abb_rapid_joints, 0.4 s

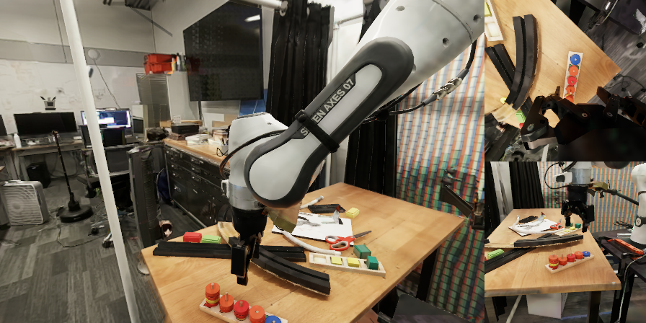R joints 16 -3 0 -143 0 141 -9, 448 135 140, 1 0 -100, -43 90 0, 82. Camera 134 462 512, 68 -68 -25, -71 -70 -2
MoveAbsJ [16.4,-3.4,0.4,-143.4,0.3,141.5,-8.7], vmax, fine, tool0;
g_MoveTo 81.6;

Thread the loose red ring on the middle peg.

Stop;
